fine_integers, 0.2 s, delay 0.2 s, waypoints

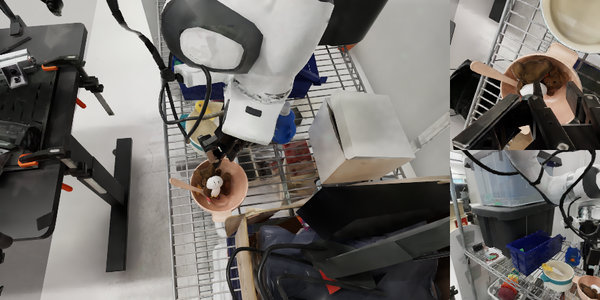R 698 -163 102, -26 -11 -96, 83 47 -28, 33. Camera 689 -403 611, 2 45 -89, 100 -6 0
69848,-16326,10243,-14911,-25447,3400,3271

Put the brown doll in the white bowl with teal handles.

69943,-18533,10259,-14468,-25566,4463,3317
